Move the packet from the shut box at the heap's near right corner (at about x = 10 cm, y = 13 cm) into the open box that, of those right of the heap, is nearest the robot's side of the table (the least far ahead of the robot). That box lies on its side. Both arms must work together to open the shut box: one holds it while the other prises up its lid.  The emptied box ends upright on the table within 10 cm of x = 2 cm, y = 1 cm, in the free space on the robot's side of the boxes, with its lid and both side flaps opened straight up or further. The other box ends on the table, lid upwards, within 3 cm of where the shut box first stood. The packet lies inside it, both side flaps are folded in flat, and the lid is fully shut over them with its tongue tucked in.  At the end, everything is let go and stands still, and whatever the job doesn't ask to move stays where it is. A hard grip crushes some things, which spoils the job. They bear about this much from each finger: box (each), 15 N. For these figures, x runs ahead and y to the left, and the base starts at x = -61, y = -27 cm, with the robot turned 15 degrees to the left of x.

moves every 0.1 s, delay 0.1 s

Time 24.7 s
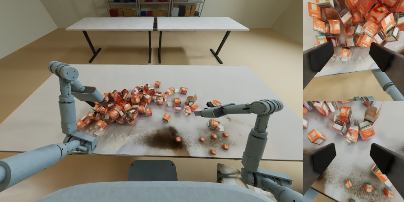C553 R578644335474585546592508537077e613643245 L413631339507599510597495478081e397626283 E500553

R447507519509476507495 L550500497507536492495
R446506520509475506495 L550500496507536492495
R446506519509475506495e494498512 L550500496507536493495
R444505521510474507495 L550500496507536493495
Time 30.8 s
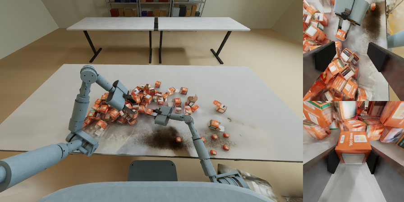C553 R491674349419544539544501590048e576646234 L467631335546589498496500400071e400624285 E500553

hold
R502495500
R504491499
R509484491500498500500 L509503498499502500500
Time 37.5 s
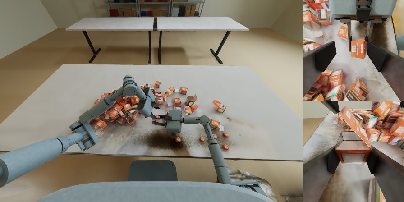C553 R504661326413544520523501597048e590649228 L505643330543590500479510403071e405615295 E500553

L498500495508500499500e496515486
L499501497e505508493
hold
hold
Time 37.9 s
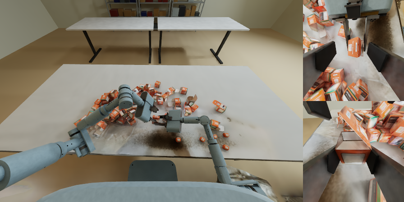C553 R504661326413544520523501597048e590649228 L504644328544589509479520404071e402621290 E500553

hold
L500502500504500499500
L499505499509500498500
L499507498509501498500e499521477
L499508500508500498500e504522475
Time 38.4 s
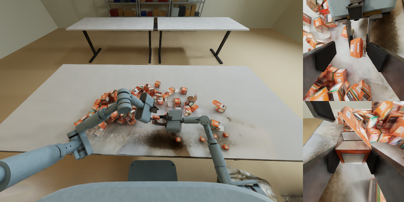C553 R504661326413544520523501597048e590649228 L504644329546587517480529406071e400623287 E500553

L502502504503499498500
L502498509
L504492516498500501500e517496505
L504489520497500501500e521492509
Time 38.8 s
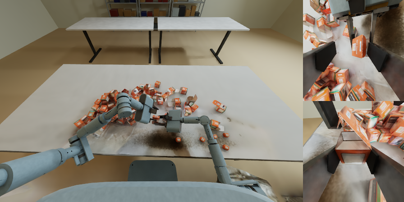C553 R504661326413544521523501597048e590649228 L504645331547586521480533408071e402627283 E500553

L507491522493500501500
L507495525490500502500
L506499528488500502500
L505503530486500503500e514463530
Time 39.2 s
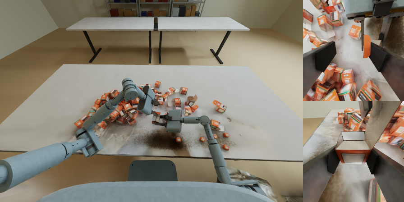C553 R504661326413544521523501597048e590649228 L506643341545589510479521404071e410620290 E500553

L492498519489497502500e499474522
L477492509494494502500
L464491491496482501460
L456489477497470499460
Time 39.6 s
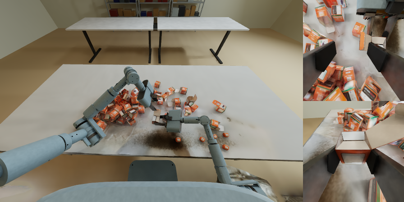C553 R504661326413544521523501597048e590649228 L501641347542591501488506401062e411613296 E500553

L456491471497467499460
L459491471496467499464
L470493477497475499479
L479496484498483499500e493512486
